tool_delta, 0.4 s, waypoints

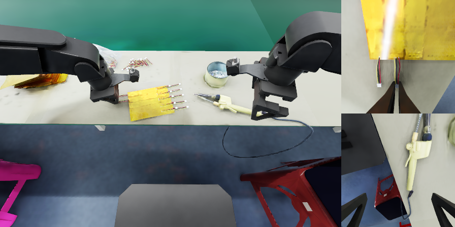R 221 320 225, 0 100 0, 28 0 96, 99. L -182 410 288, 8 100 2, 23 0 -97, 5. Base. Camera 426, 0 86 50, 100 0 0

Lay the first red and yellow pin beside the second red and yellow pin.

R500500500500500500501 L499502503500500500496 B500500500
